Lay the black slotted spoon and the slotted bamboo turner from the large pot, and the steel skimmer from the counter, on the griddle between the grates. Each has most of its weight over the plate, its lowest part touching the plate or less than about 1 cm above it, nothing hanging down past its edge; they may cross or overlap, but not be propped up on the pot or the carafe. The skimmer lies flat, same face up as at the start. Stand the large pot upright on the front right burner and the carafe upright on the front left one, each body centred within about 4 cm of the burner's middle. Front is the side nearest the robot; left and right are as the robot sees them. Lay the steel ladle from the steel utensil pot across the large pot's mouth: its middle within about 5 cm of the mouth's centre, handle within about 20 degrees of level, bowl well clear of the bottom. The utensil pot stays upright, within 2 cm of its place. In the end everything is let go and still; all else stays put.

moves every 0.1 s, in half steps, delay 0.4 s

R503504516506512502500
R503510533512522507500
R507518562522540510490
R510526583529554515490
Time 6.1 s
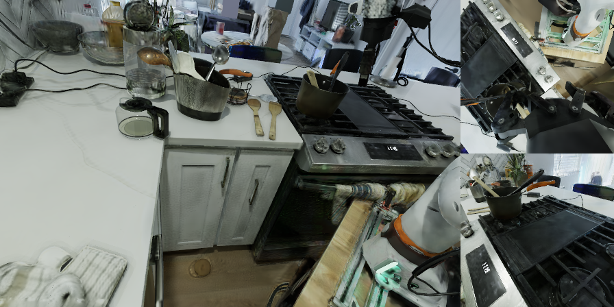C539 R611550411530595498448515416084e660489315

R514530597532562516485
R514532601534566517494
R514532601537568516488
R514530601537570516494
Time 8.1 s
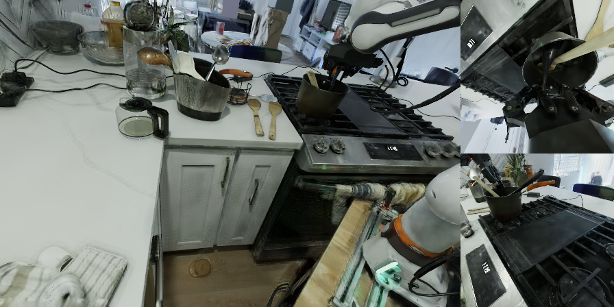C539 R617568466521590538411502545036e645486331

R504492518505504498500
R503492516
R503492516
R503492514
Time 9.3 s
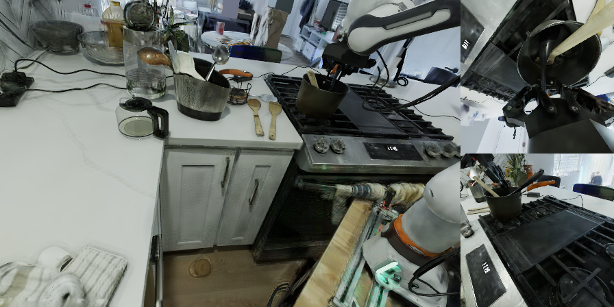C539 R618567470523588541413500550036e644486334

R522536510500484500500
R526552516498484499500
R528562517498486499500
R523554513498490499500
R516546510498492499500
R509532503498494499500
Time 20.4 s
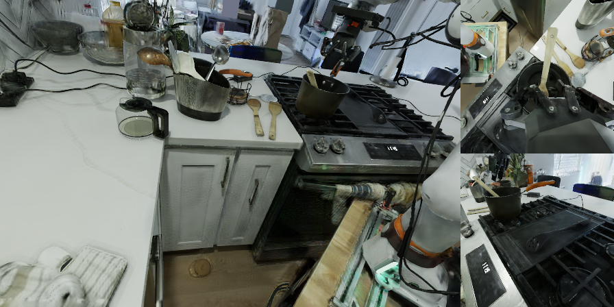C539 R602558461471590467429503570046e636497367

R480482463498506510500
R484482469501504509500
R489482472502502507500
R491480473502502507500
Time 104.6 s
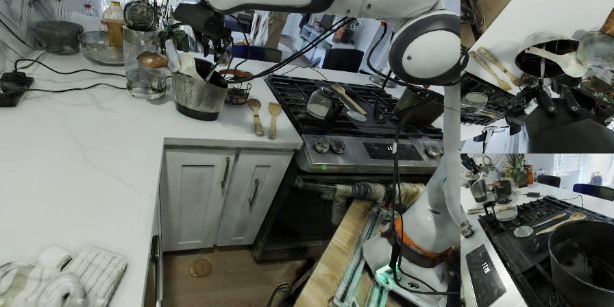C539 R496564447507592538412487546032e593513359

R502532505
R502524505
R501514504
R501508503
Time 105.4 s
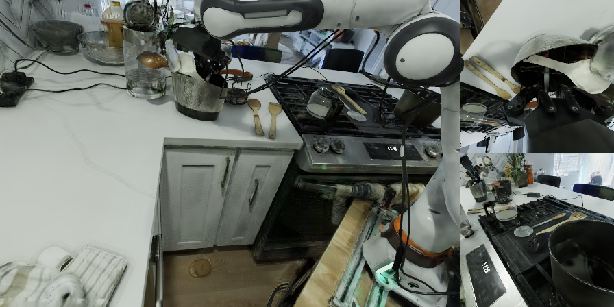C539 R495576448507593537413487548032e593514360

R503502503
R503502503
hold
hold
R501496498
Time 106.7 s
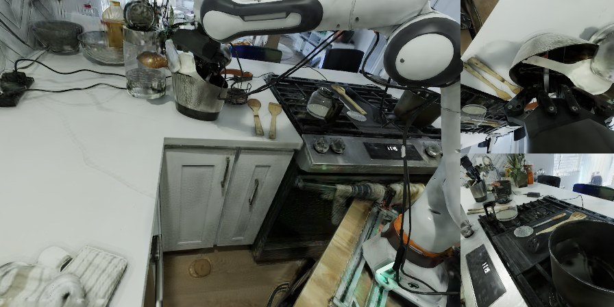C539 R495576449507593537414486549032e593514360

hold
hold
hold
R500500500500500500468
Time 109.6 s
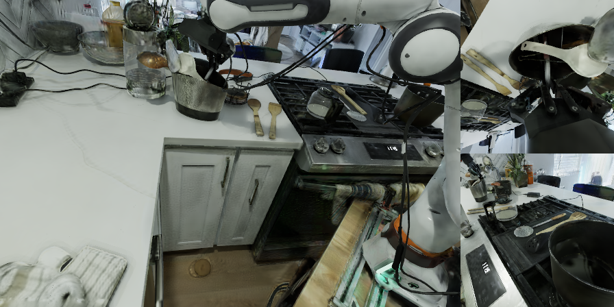C539 R500568455505592540415483550013e596512361

R519400528505488515490
R517390517505488517490
R517382506506486517490
R533382497505482517490
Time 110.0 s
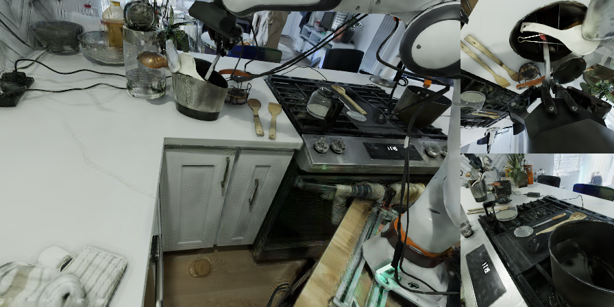C539 R505555460501590543415479547013e600508360

R550386491503478514490
R596430493494470506490
R636472494488462498490
R665508496484458492490
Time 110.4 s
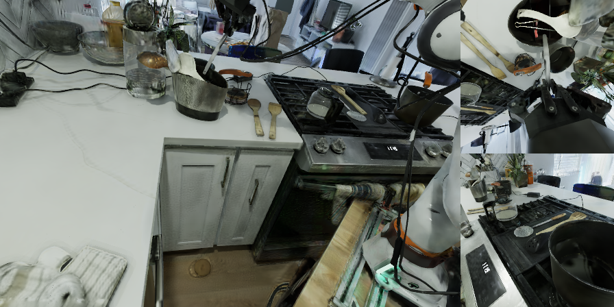C539 R509536463492587548414469542013e608502358

R678528497484456490490
R677534492484454490490
R676532490484452490490
R672528488484452490490
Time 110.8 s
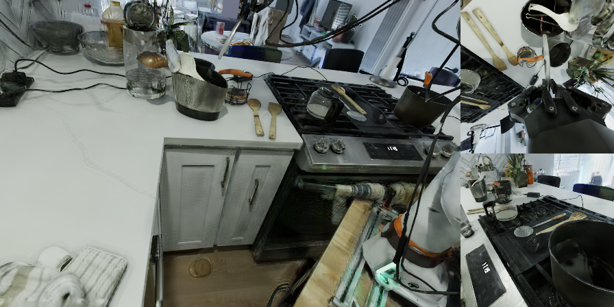C539 R528529464487589543408472529013e620495352

R669524491486452491490
R669522491484452490490
R667522491483452489490
R667518493483452489490
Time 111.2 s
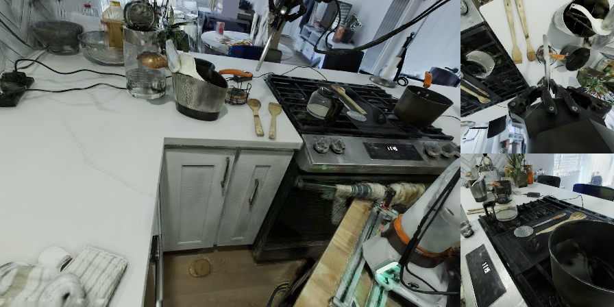C539 R553533465486593534403481514013e631490346

R663516496483452489490
R661514501484452490490
R660512505484452492490
R660510509484452492490
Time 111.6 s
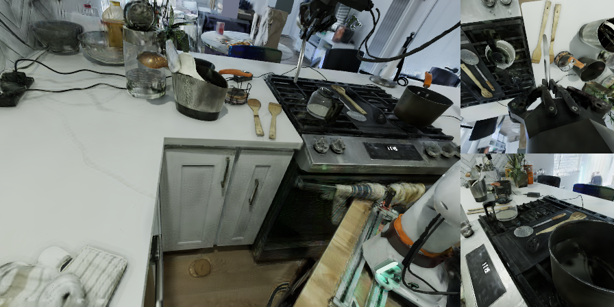C539 R584538466488597523401490492013e640488341

R659510513484452492490
R657508519484452490490
R656506527484452490490
R657504536485454488490
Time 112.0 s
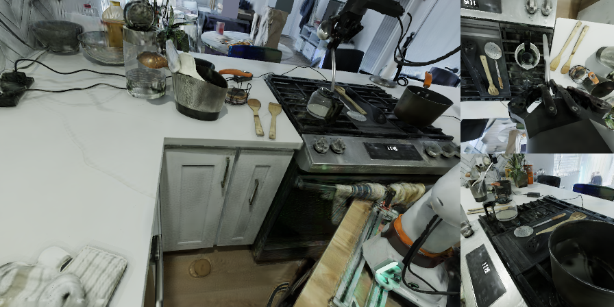C539 R612542466491599512404495472013e644487341

R659502543484454486490
R662502551484452486490
R666500554485452484490
R669500557485452482490
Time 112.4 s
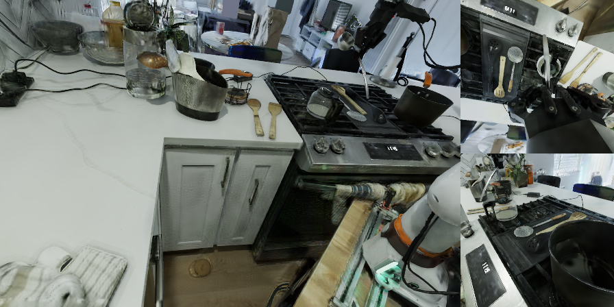C539 R635545465494600504411497455013e646488343

R670500558483452481490
R670500560484452479490
R672500560484452479490
R674500561484452479490
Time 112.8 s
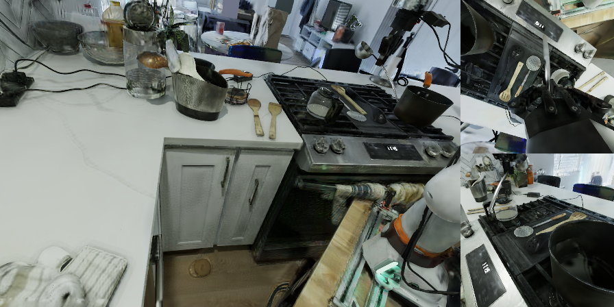C539 R661548468500600497422498437013e646490352

R674500561482452481490
R676500560482452481490
R675500562482450479490
R665506560483454481490
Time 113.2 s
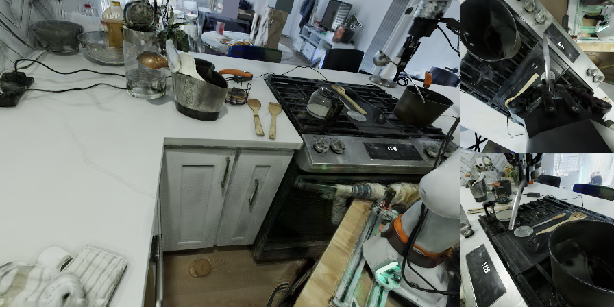C539 R687551472509599492437499422013e647495364

R652512557483458481490
R619526552488468487490
R591538548491476490490
R558538545494482494490
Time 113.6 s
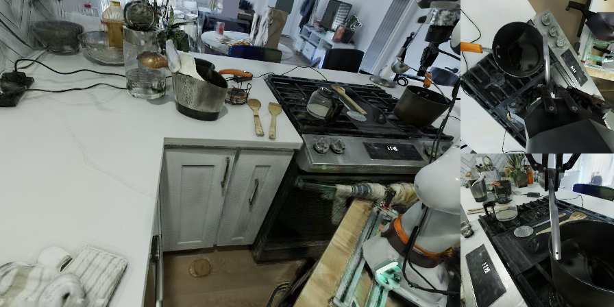C539 R717553477520597487456497410013e654504377

R539534546498486495490
R524522545501488496490
R515514542503490497490
R507504539503490497490
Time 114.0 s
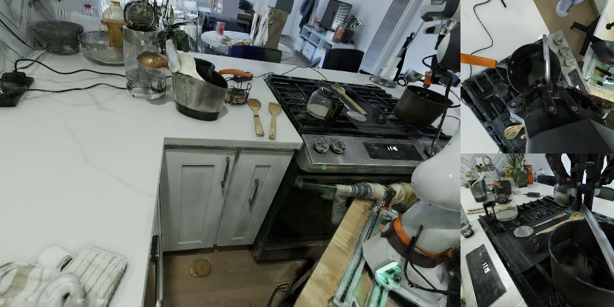C539 R732559478525595483464493407013e659511385

R503498537504490499490
R502496537504490499490
R500496536504490499490
R500498536504492499490
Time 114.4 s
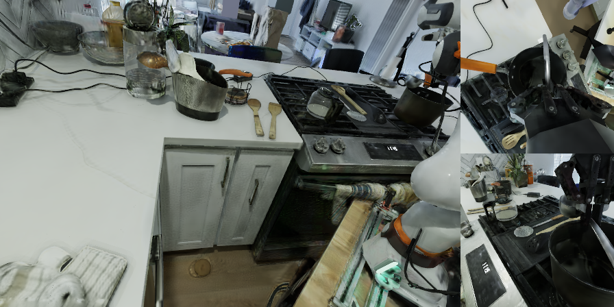C539 R734562479526595483464493407013e660513387

R498498535503492499490
R498496533503492499490
R499492527504494499490
R499488519
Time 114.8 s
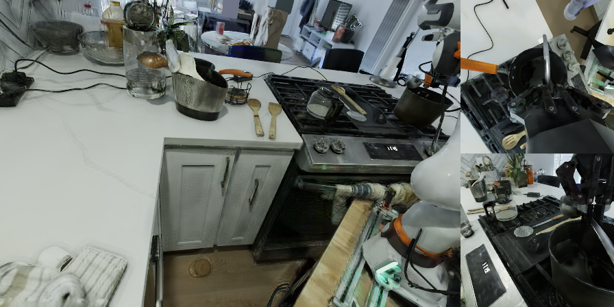C539 R735562480526595483465493407013e661514388

R498484510
R497486503
R496492499
R496498494
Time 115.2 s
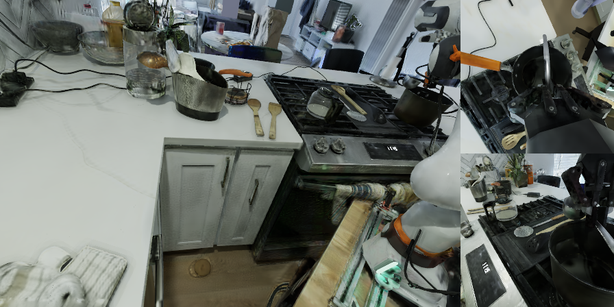C539 R735564483527595484468494406013e662516389

R496502494
R496502492
R496502492
R496502492
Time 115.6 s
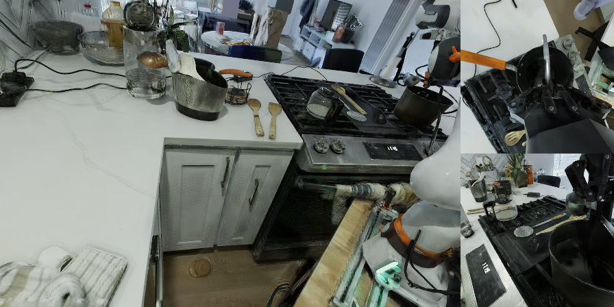C539 R735562484527595486468496405013e662517389

R496502494
R498502495
R497502497
R497502497
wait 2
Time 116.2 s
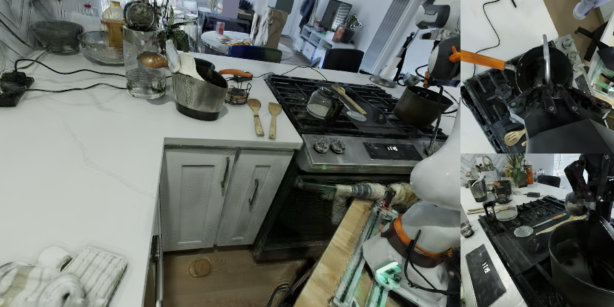C539 R735562484527595486468495405013e662517389

hold
hold
R498496499
R498496499
R494506500
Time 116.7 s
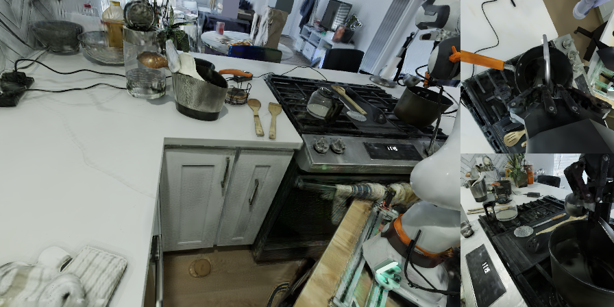C539 R735562484527595485468494405013e662516389

R491516501
R491520501
R497520503
R501516504
R503512503
R503508503
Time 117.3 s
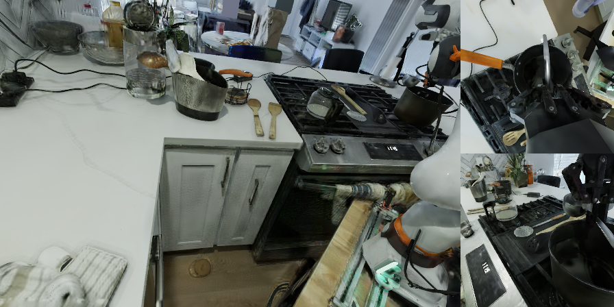C539 R733563483525596485468493405013e661516389

R505506504
R505506504
R504506506
R505506504
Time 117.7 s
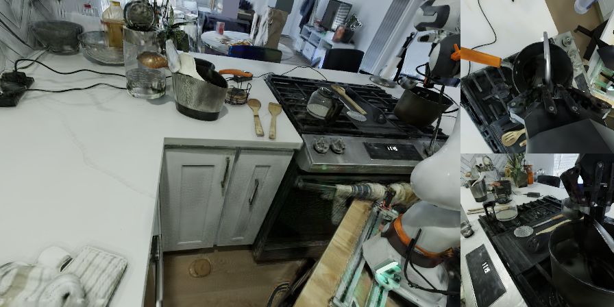C539 R733565483525596485469493405013e661515388

R505506504
R506506502
R506506500
R506506500
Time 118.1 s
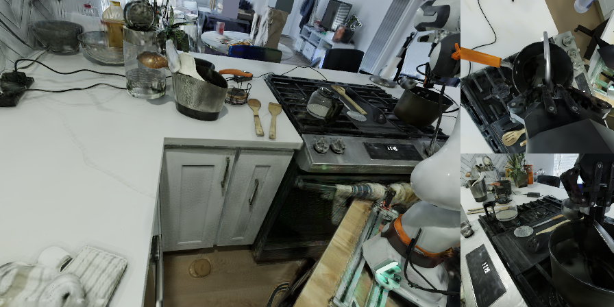C539 R733565483525596486468494405013e660515388

R506504500
R506504500499500497527
R506504500499500497527
R506504500499500497527
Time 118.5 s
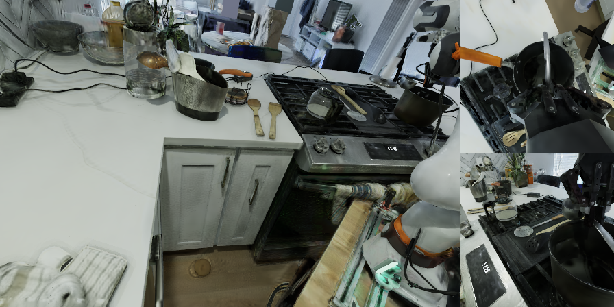C539 R733565484526595486468495405013e660514388

R504500501498500499519
R501494503500500500511
R501492503
R501492503
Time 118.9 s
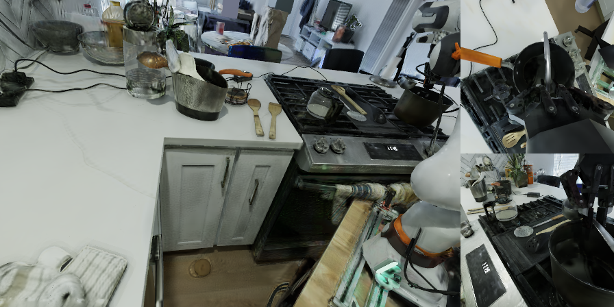C539 R733566483527595485468494405033e660514388

R501492503
R501492503
R499494502
R500498500
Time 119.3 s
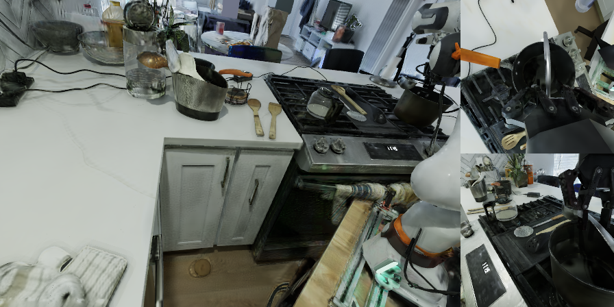C539 R734566483527595485468494405040e660514388

hold
R501504496
R499478496
R497450497
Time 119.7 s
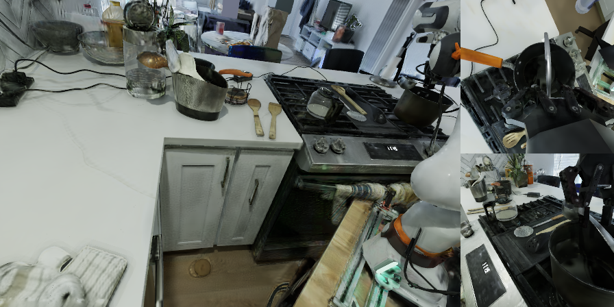C539 R733565484527595486468495405040e660514388

R480422491500500500507
R465404485500498500507
R436414466500498500523
R411424446500498500517
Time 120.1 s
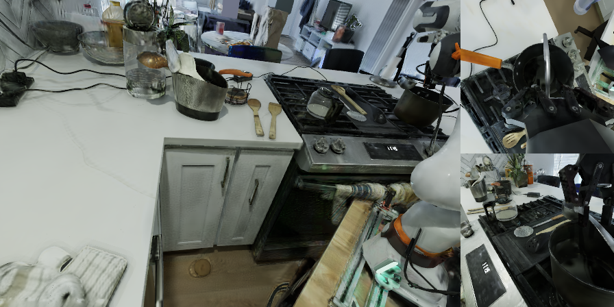C539 R733561483527595485467494406041e660514388

R400440436500498500527
R394456427499498504519
R412476432498498506516
R432490437498500506508
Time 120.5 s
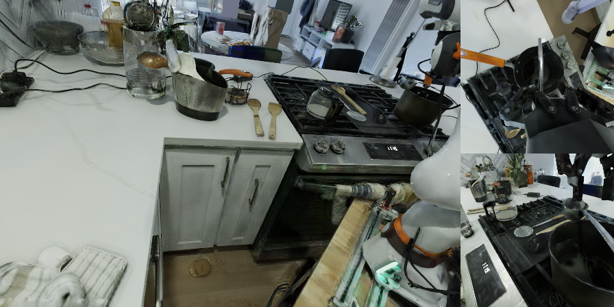C539 R728550481528595485467495406057e659512385

R453502447499500504508
R465508455
R476512468
R481512476
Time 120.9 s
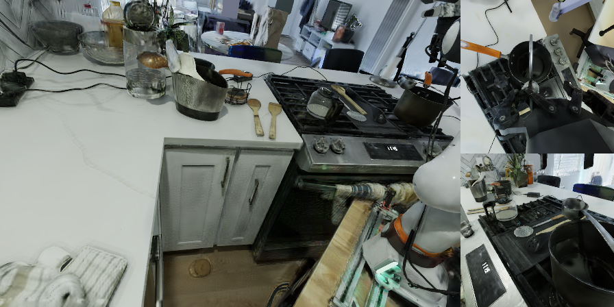C539 R716542475529595486468496405082e653504378

R487512483
R490510488
R491510490
R491508490
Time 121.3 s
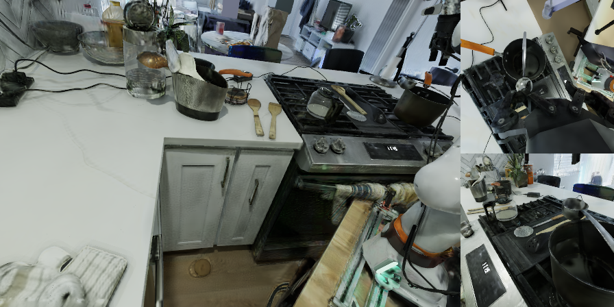C539 R713541471528595484467494406084e651500373

R491510490
R493512491
R497516490
R502516494
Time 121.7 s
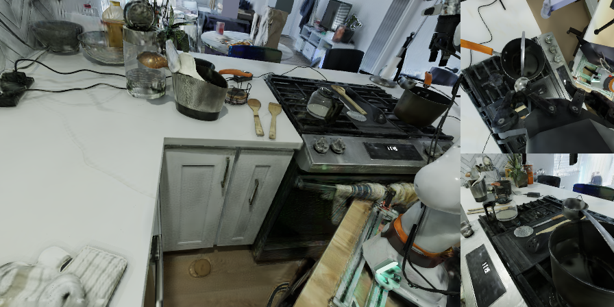C539 R712541471528595485467494406084e651499372

R503512499
R504506501
R503500503
R503496503
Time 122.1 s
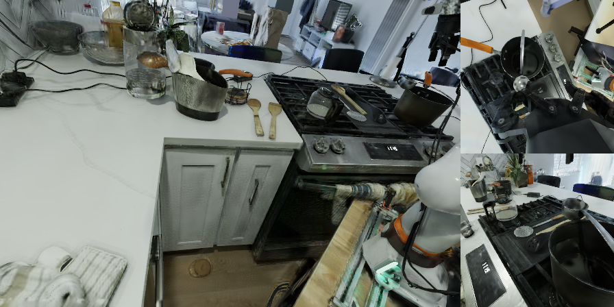C539 R711542469528595486468495405084e650498370

R503496503
R503496503
R502496505
R502496505
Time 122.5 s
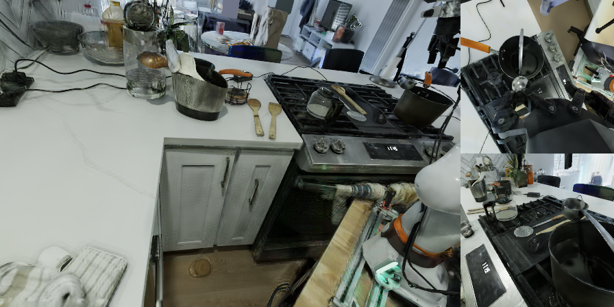C539 R711543469527595485468495405084e650498369

R502496505
R503496503
R501498503
hold
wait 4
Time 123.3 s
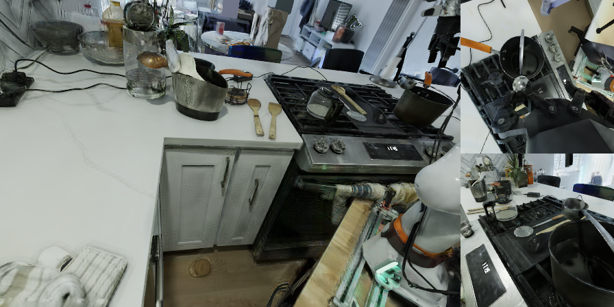C539 R711542469528595486468495405084e650498369

hold
hold
hold
hold
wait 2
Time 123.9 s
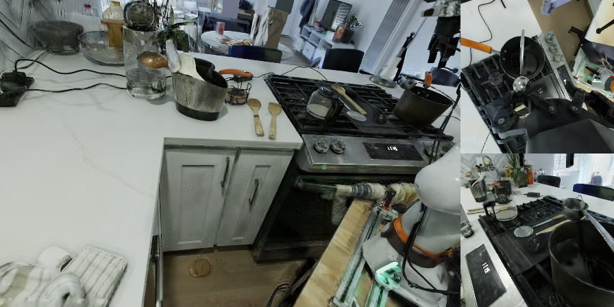C539 R712543470528595486468495405084e650498370

hold
hold
hold
hold
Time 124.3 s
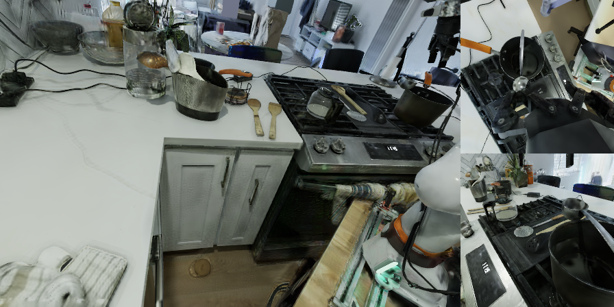C539 R712543469528595485468495405084e650498370

done
